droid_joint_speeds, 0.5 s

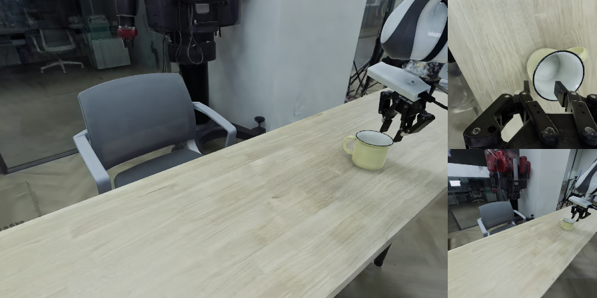R joints -11 33 -21 -119 31 156 54, 522 -334 121, 15 -5 -99, 93 -33 16, 43. Camera 289 396 448, 69 -52 -50, -61 -79 -2

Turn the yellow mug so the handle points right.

[-0.06, 0.13, 0.08, 0.05, 0.06, 0.08, -0.06, 0.52]
